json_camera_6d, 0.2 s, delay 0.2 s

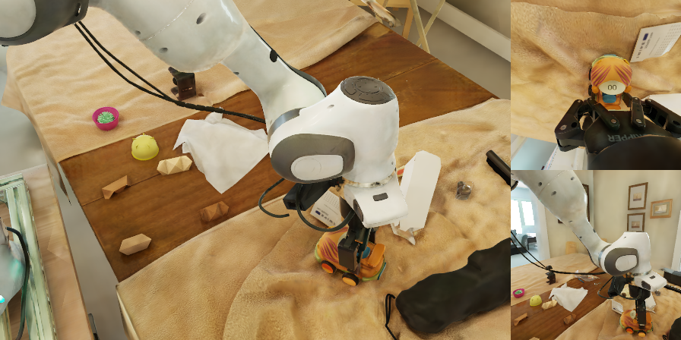R 185 149 871, 12 74 67, 52 -62 59, 65. Camera 777, 0 -69 -72
{"arm": {"position": [0.185, 0.149, 0.871], "rotation": [-0.845, -0.279, 0.456, 0.522, -0.616, 0.590], "gripper": 0.065}}

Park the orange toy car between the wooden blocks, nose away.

{"arm": {"position": [0.185, 0.131, 0.852], "rotation": [-0.849, -0.274, 0.451, 0.515, -0.619, 0.593], "gripper": 0.025}}
